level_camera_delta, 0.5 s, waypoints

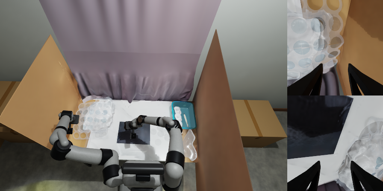R -111 1245 506, -45 89 11, -88 -42 -24, 48. L -531 1125 511, -24 93 28, -97 -23 -6, 40. Camera 1387, 2 83 56, 100 -2 0

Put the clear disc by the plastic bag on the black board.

R567518483500492492502 L528472484504504491501
